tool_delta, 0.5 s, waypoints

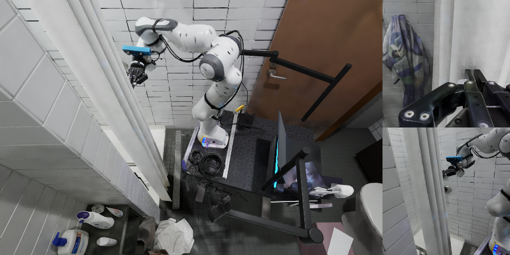R -293 615 663, -14 18 -97, -99 -1 14, 5. Camera 1120, 0 82 57, 100 0 0

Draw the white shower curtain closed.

R484510412476498504496
